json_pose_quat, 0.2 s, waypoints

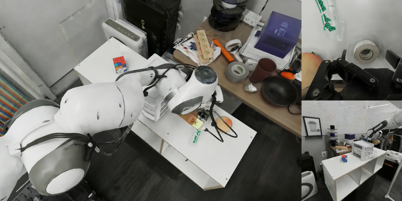R 756 -197 323, 10 -2 -99, 1 100 -2, 88. Camera 359 -278 1142, 35 29 -89, 64 -76 0
{"arm": {"position": [0.756, -0.197, 0.323], "rotation": [0.052, 0.006, 0.999, -0.008], "gripper": 0.088}}

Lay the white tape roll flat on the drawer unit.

{"arm": {"position": [0.758, -0.196, 0.321], "rotation": [0.056, 0.009, 0.998, 0.000]}}
